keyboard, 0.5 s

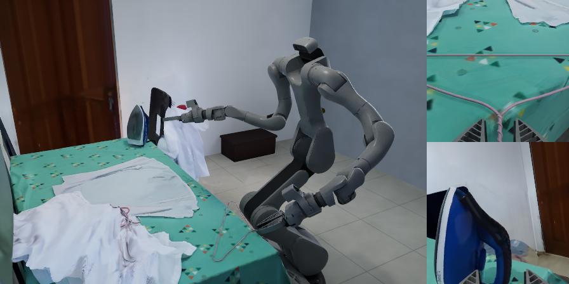R -279 664 2219, -93 21 31, 35 18 92, 43. L 181 812 1262, -81 58 14, 18 0 98, 27. Base. Camera 825, 0 34 94, 100 0 0

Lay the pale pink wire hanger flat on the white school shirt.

R> z2 L> d1 f6 x9
